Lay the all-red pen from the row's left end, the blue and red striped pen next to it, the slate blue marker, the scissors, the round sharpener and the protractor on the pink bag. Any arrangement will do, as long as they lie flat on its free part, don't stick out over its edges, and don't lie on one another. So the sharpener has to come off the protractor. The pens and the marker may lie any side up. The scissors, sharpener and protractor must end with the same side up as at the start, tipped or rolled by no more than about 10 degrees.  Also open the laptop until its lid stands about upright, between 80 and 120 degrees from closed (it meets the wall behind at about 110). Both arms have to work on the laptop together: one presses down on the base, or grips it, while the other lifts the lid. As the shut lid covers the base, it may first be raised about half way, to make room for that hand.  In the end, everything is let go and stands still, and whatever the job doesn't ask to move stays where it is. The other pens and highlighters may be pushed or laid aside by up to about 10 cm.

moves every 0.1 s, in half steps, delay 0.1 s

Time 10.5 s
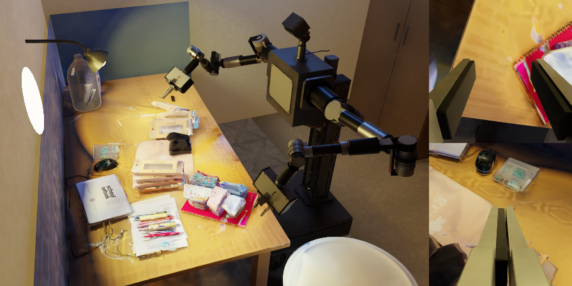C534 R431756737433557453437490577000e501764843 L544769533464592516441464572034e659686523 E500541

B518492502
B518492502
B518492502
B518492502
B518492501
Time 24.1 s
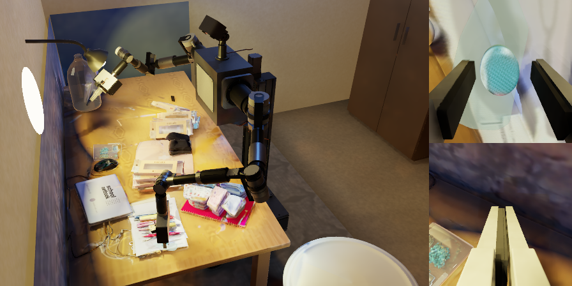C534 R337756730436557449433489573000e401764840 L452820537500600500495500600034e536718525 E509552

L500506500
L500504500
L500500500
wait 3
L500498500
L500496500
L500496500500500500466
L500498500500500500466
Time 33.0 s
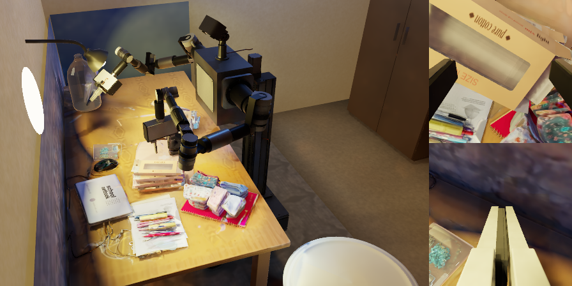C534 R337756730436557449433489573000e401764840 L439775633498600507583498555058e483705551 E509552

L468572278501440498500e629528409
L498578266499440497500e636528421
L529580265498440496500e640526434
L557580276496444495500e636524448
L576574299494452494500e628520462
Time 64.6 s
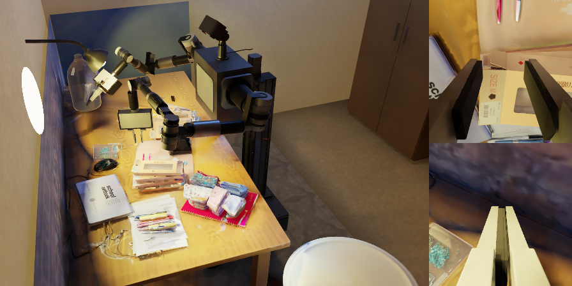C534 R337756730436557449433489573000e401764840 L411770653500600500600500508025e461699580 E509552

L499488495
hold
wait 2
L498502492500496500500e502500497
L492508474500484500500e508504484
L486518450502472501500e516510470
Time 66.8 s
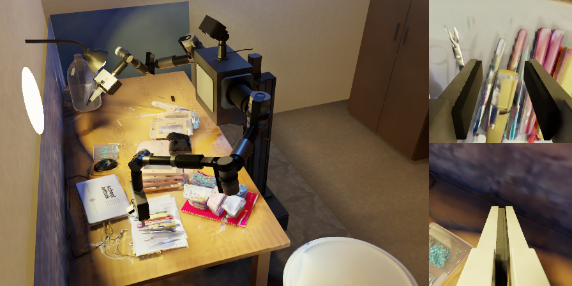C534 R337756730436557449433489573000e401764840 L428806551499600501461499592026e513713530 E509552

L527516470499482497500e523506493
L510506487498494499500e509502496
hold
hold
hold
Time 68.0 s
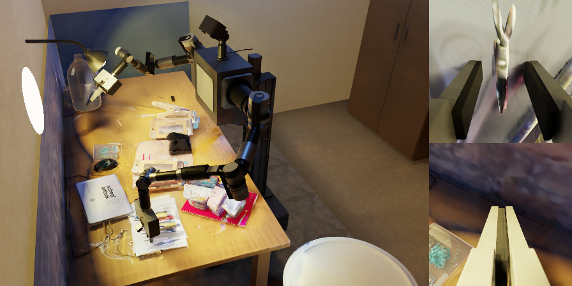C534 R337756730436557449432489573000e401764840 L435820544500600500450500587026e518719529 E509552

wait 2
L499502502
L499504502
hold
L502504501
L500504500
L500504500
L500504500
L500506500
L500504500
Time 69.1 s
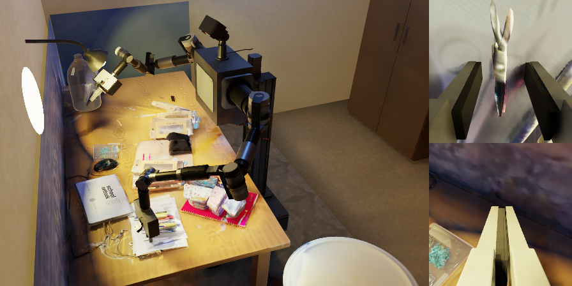C534 R337756730436557449432489573000e401764840 L434821544500600500450500587026e518719529 E509552

L500500500
hold
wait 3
L500500500
L500500500500500500474
L500500500500500500474
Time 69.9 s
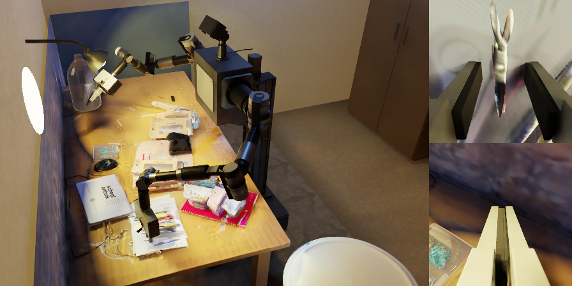C534 R337756730436557449432489573000e401764840 L434821544500600500450500587020e518719529 E509552

L500500500500500500487
L500500500500500500487
L500500500500500500487
L500488500
L500476500
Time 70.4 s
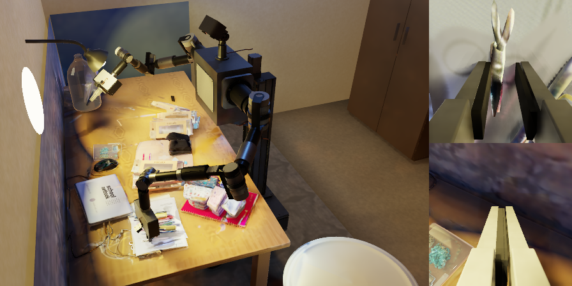C534 R337756730436557449432489573000e401764840 L434821544500600500450500587014e518718529 E509552

L498446499
L497418501
L496402500
L497396498
L492400509
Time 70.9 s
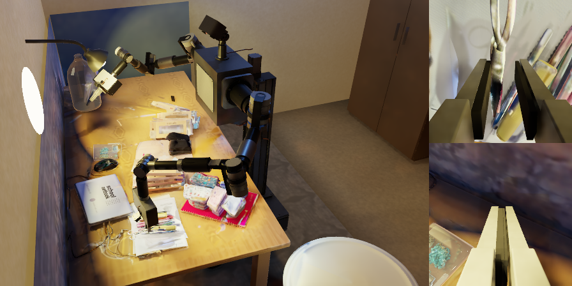C534 R337756730436557449432489573000e401764840 L434803544501600500450501587014e520712528 E509552

L488404521
L484414535
L481426547
L488460528
L494488506
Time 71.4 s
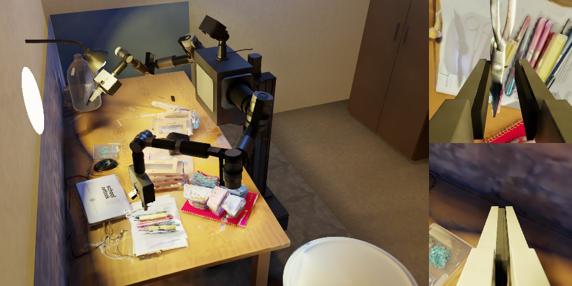C534 R337756730436557449432489573000e401764840 L432781551500600500450500587014e518704529 E509552

hold
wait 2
L493500515500508500490e491500504
L476498556500528500490e464496513
L457494610497554501490e429494529
L449494661497576501490e401492548
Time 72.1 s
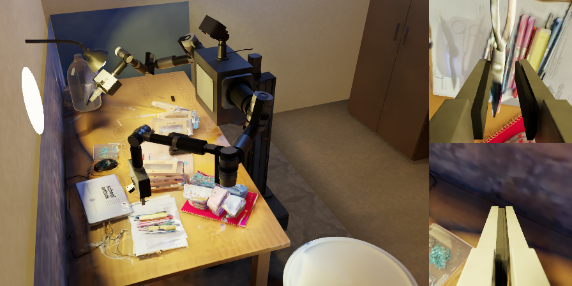C534 R337756729436557449432489573000e400764840 L427779563499600499470501595014e508702534 E509552

L452498703498594499490e380492567
L469500733498606499490e370494587
L494502749498612499490e372498603
L519504750498614499490e379502616
L545506740501610498490e393506622
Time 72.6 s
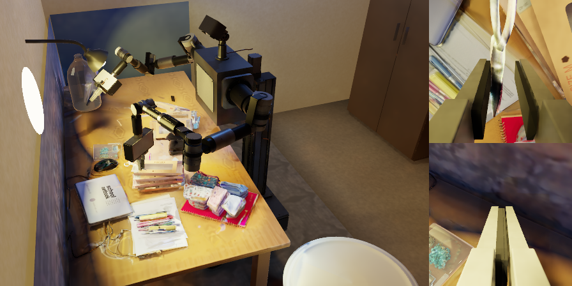C534 R337756729436557449432489573000e401764840 L421779618499600498556502583014e481701553 E509552

L562506710502600497490e413508618
L567506671501582498490e433508604
L559506627501562498490e454506584
L539502575501538498490e475504550
L514500527500514500490e490502520
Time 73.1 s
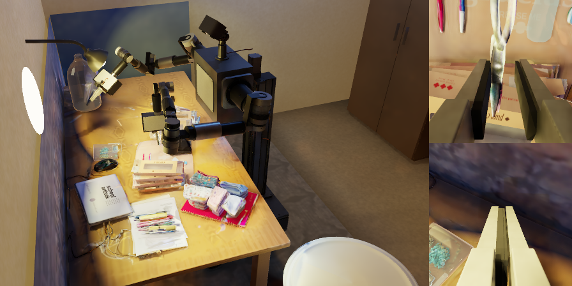C534 R337756730436557449433489573000e401764840 L436781665500600500598500519014e462703579 E509552

L502500504
hold
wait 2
L490550501500498500490e497530501
L484662500500496500490e494594506
L504742498e498638511
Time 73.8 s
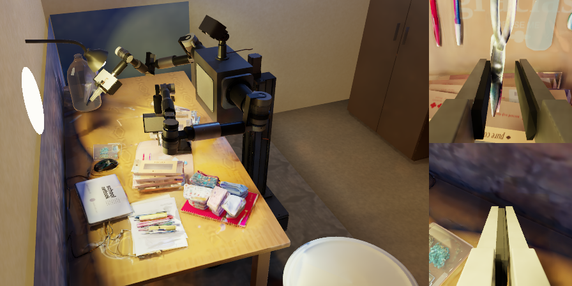C534 R337756730436557449433489573000e401764840 L435790667499600500599501516014e460707581 E509552

L525700497499502497490e506614510
L522588499e504552505
L507516500
hold
hold
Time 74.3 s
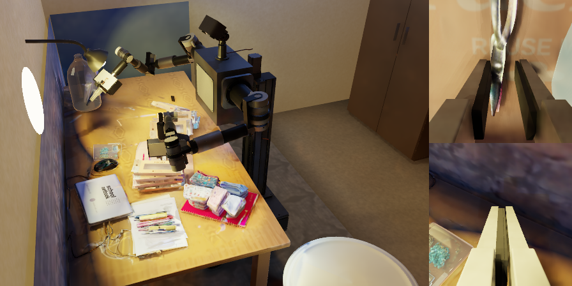C534 R337756730436557449433489573000e401764840 L438821668500600501599500515014e461726583 E509552

hold
L500502500498502499514
L500502500498502499512
L500486500
L500470500
L500446500
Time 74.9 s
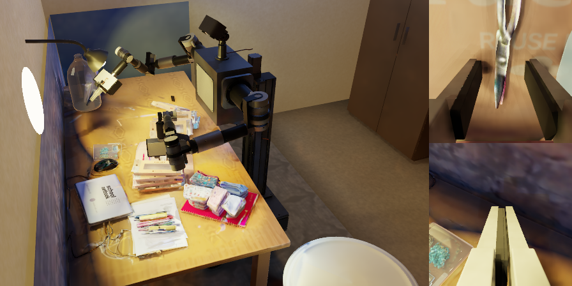C534 R337756730436557449433489573000e401764840 L437819667500600500599500516026e460725583 E509552

L500426500
L496408500500500500491
L496400500500500500491
L496394502
L496394502
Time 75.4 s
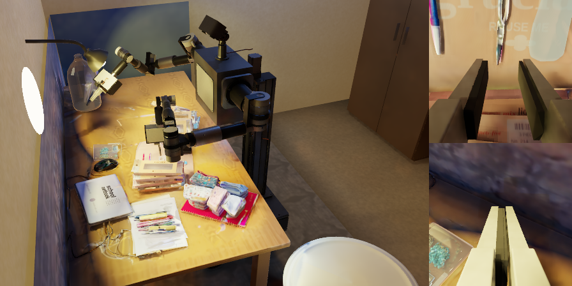C534 R337756730436557449433489573000e401764840 L437797667501600500599499516018e460713581 E509552

L500400488e508454486
L506406474e516460473
L511410458
L512410449
L515416444
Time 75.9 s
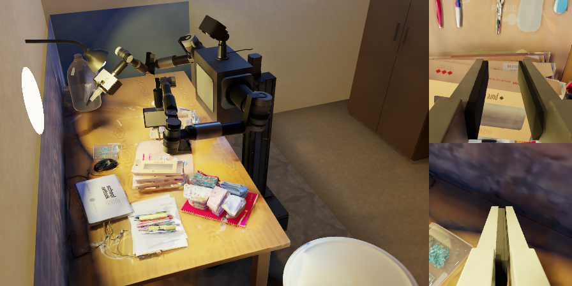C534 R337756730436557449433489573000e401764840 L439771660501600500599500516018e464700575 E509552

L517420436
L508454463
L500488493
hold
hold
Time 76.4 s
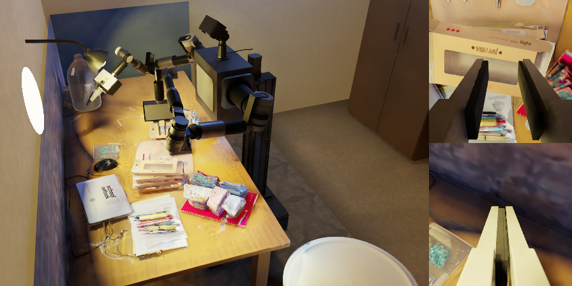C534 R337756730436557449433489573000e401764840 L441758649499600500599501517018e470694566 E509552

hold
L495504497501496498500e502502497
L480512486503482499500e506508490
L464524471504464498500e512516479
L447538456505446496500e516522473
L435550438507432497500e522526464
L428562417505422496500e529532459
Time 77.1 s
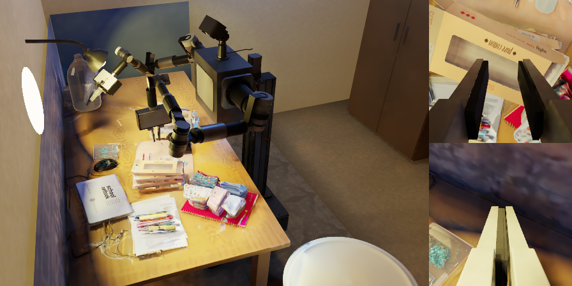C534 R337756730436557449433489573000e401764840 L433764643501600504588497547018e473697562 E509552

L428574399503416495500e530534457
L432584380503412495500e536536456
L442592363500410496500e538538455
L456596352497410493500e538536460
L469596346494414494500e539534463
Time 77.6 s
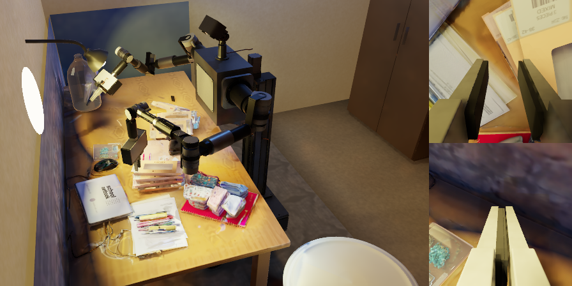C534 R337756730436557449433489573000e401764840 L414786612500600507524493597018e482706550 E509552

L483590353493424496500e538532467
L498582363495434497500e536528470
L507568383495446497500e531522476
L511552411495460497500e522516483
L507530449497478498500e512508491
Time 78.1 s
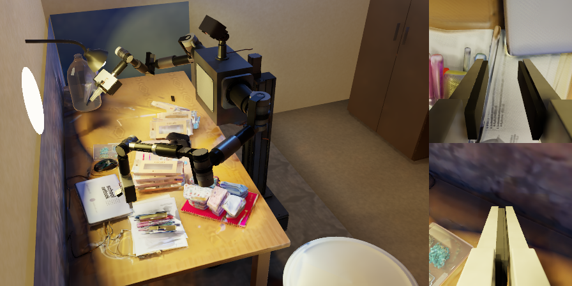C534 R337756730436557449433489573000e401764840 L410807577500600502461498592018e491713543 E509552

L504510481498492499500e505504496
hold
hold
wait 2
L499512497
L500524493
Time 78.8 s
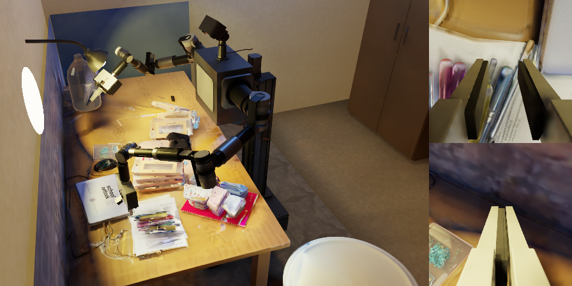C534 R337756730436557449433489573000e401764840 L411810572500600500454500589018e492715542 E509552

L498528492500498500500
L498526492
L500520496
L501520498
L501526498
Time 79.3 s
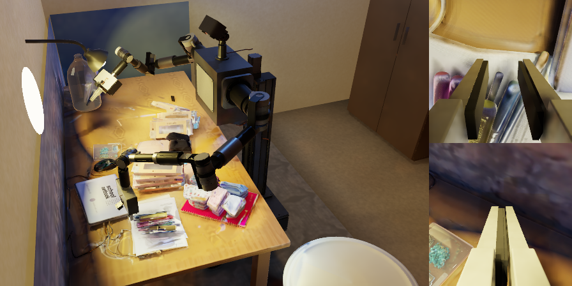C534 R337756730436557449433489573000e401764840 L411816570500600500453500588018e492718542 E509552

L500522500
L502514501
L502510501
L499506509
L498502515
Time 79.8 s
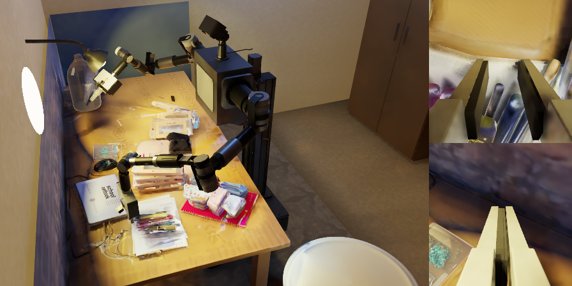C534 R337756730436557449433489573000e401764840 L411820571500600500453500588018e492720543 E509552

L501500514
L505500510
L508500507
L509500508
L513500510
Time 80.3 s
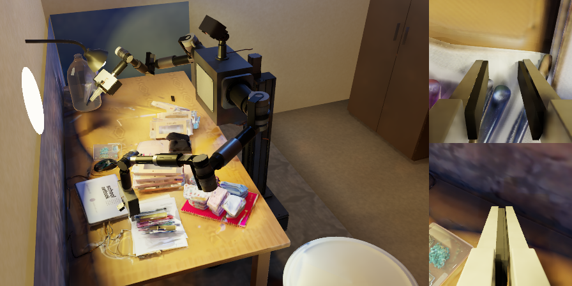C534 R337756730436557449433489573000e401764840 L412820574500600500454500589018e491720543 E509552

L517500510
L513502505500508500500
L507502500500520500500
L507500500500524500500
L506500501500522500500
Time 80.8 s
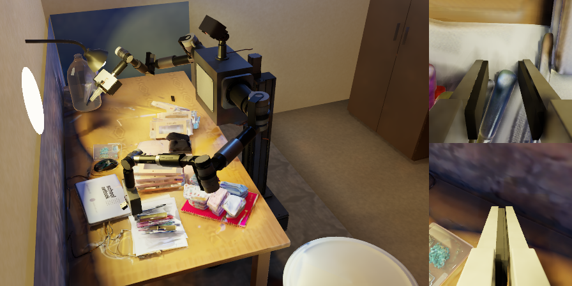C534 R337756730436557449433489573000e401764840 L415820575500600500462500593018e493720542 E509552

L506500501500522500500
L507500500500524500500
L503502499500514500500
L500504500
L500502500500500500482
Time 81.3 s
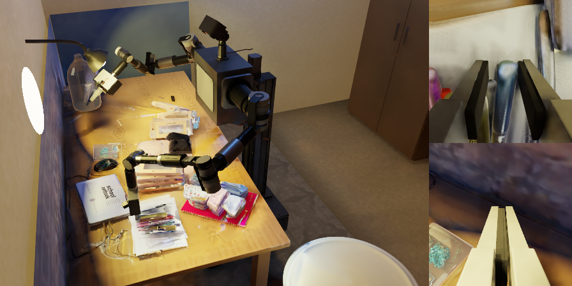C534 R337756730436557449433489573000e401764840 L416820576500600500479500598018e494720541 E509552

L500500500500500500482
L500500500500500500489
L500500500500500500489
L500500500500500500489
L500488500
L500476500
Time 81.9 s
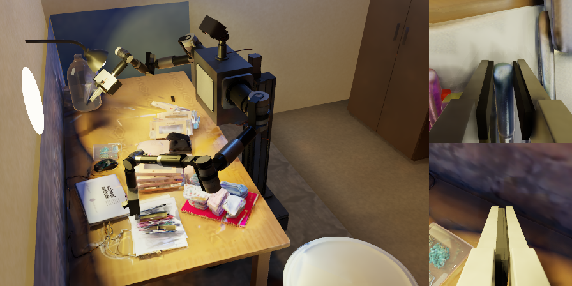C534 R337756730436557449433489573000e401764840 L416820576500600500479500598011e494719541 E509552

L500448500
L500420500
L497402498
L496396500
L493400512
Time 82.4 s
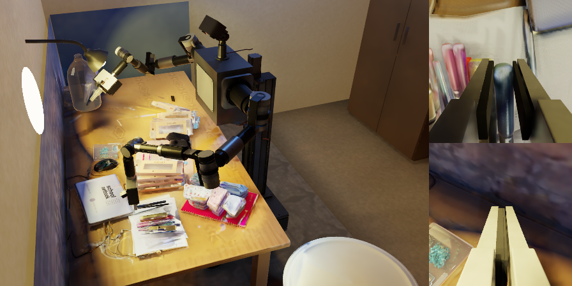C534 R337756730436557449433489573000e401764840 L416802575500600500479500598011e495711540 E509552

L488406523
L486416536
L481426547
L488460528
L496490507
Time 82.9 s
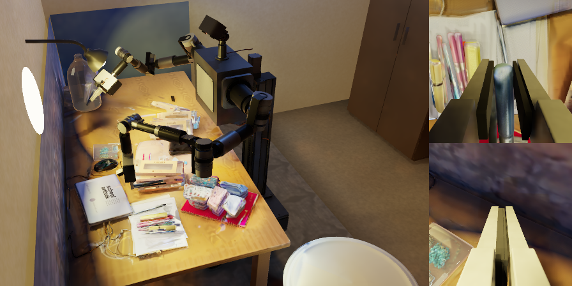C534 R337756730436557449433489573000e401764840 L414780583500600500480500598011e493701542 E509552

hold
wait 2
L501510494
L501520487500498500490
L503524483
L505524484500498500490
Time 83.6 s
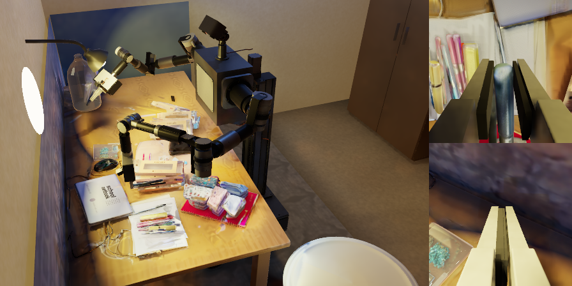C534 R337756730436557449433489573000e401764840 L414782583500600500479500598011e493701542 E509552

L505524484
L503514490
L501516494498498499490
L501524491
L502526492500498500490
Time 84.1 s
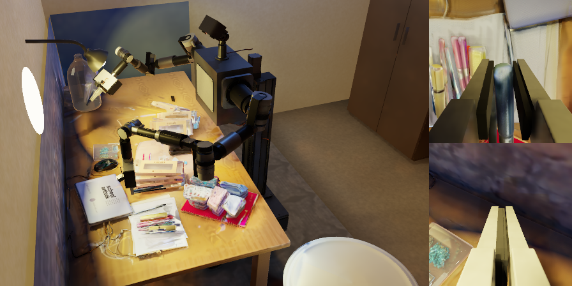C534 R337756730436557449433489573000e401764840 L414787579500600500478500597011e494704541 E509552

L502526492
L501526491501498498490
L501528491
L501528491500498500490
L502520492
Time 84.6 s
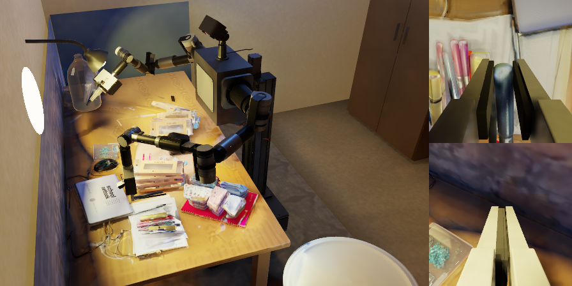C534 R337756730436557449433489573000e401764840 L414794577500600500475500597011e494707540 E509552

L502520497
L501524498500498500490
L502528497
L502528497
L502528497500498500490
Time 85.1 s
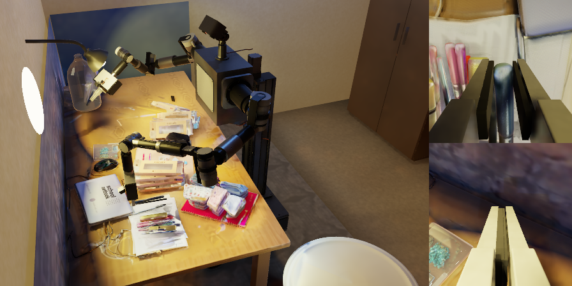C534 R337756730436557449433489573000e401764840 L415801576500600500475500597011e494710540 E509552

L500528496
L502528497
L501522498500498500490
L500520500
L500522500
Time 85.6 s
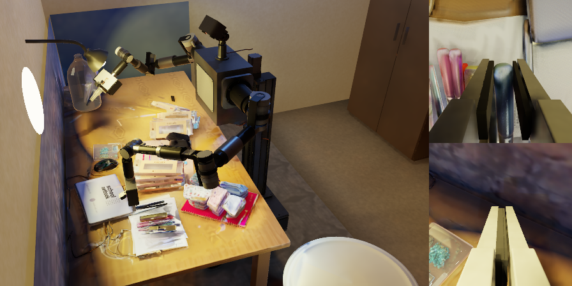C534 R337756730436557449433489573000e401764840 L415807575500600500473500596011e494714540 E509552

L503522499
L500520500
L500518500
L500516500
L500514500
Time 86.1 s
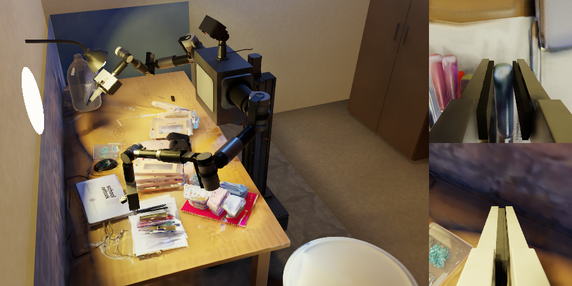C534 R337756730436557449433489573000e401764840 L415813575500600500472500596011e494716540 E509552

L500512500
L500512500
L502510501
L503508499
L500510500
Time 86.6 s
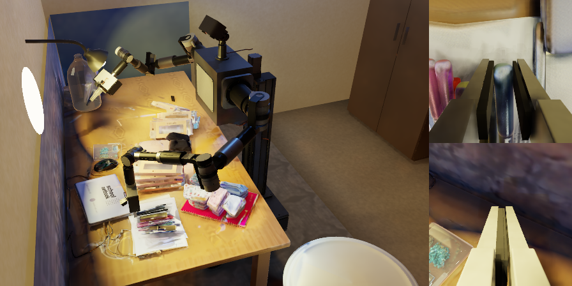C534 R337756730436557449433489573000e401764840 L415816575500600500472500596011e494717541 E509552

L500508500
L500508500
L500506500
L500506500
L500506500
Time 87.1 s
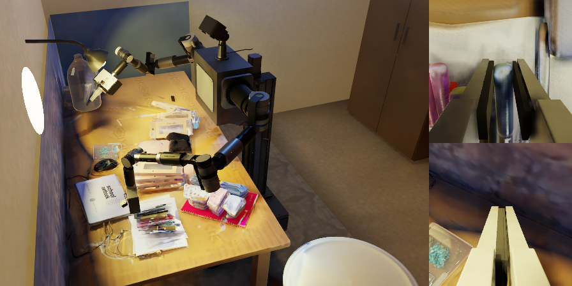C534 R337756730436557449433489573000e401764840 L415818575500600500472500596011e494718541 E509552

L500506500
L500504500
L500504500
hold
L500504500
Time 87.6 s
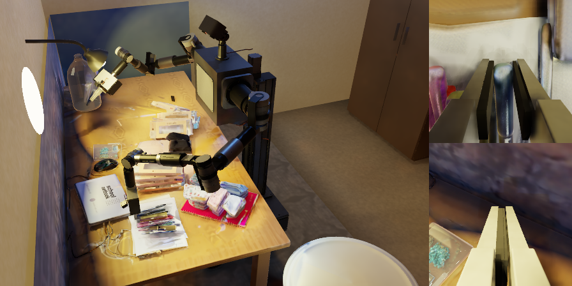C534 R337756730436557449433489573000e401764840 L415819575500600500472500596011e494719541 E509552

L500506500
L500506500
L500504500
L500504500
L500504500
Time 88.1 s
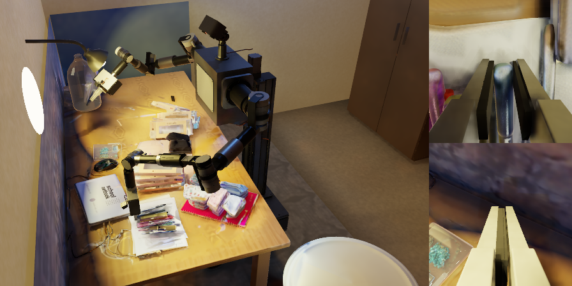C534 R337756730436557449433489573000e401764840 L415820575500600500472500596011e493719541 E509552

L500504500500500500514
L500502500500500500507
hold
hold
hold
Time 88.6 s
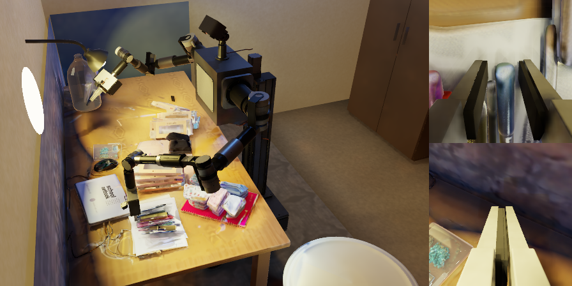C534 R337756730436557449433489573000e401764840 L415820575500600500472500596019e493720541 E509552

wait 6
L499498502
L495498504
L498500503
L502500504
L507500504
L510500503
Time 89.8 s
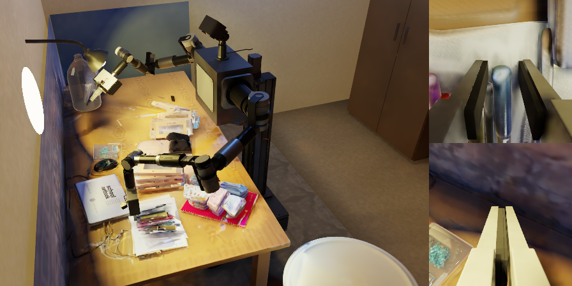C534 R337756730436557449433489573000e401764840 L414820575500600500472500596018e493720541 E509552

L508500502
L508500502
L504500500
hold
L497500498
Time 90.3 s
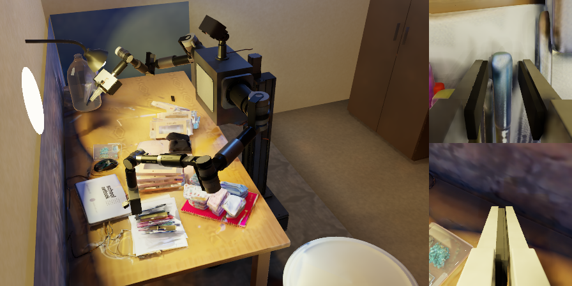C534 R337756730436557449433489573000e401764840 L416820576500600500472500596018e494720541 E509552

L491500495
L495500497
hold
L499500502500500500482
L500500500500500500482
L500500500500500500490
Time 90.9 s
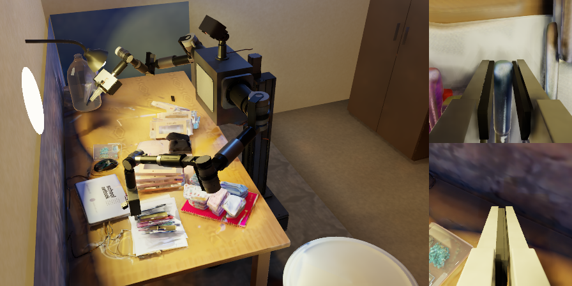C534 R337756730436557449433489573000e401764840 L415820575500600500472500596010e494720541 E509552

L500500500500500500490
L500500500500500500490
L500488500
L500476500
L500446500
L498420499
